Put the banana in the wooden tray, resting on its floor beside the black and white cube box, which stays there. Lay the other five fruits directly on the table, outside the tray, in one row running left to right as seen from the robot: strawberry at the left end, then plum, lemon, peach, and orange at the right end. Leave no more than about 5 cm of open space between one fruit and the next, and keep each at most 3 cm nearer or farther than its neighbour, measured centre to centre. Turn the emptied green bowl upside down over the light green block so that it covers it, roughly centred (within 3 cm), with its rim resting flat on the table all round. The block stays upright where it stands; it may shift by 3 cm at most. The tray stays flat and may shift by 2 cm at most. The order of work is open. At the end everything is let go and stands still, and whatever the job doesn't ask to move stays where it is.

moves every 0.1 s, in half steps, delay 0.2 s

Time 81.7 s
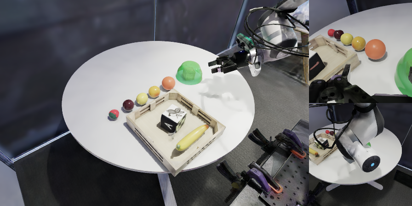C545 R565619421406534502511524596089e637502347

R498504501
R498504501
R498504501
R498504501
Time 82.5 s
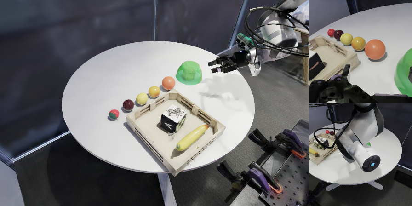C545 R565619421406534502511524596089e637502347

hold
hold
hold
hold
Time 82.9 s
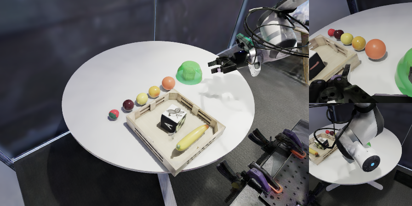C545 R565620421406534502511524596089e637502347

done
